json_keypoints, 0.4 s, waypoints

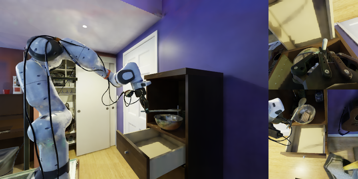R 520 2 340, 34 -8 -94, 25 97 0, 11. Camera 110 -629 493, 44 90 0, 90 -44 0
{"arm": {"points": [480.1, 12.0, 452.1, 516.6, -13.2, 339.6, 524.4, 16.9, 339.6]}}

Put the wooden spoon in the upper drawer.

{"arm": {"points": [359.9, -13.8, 524.6, 376.9, -26.8, 406.1, 378.5, -6.7, 405.9]}}
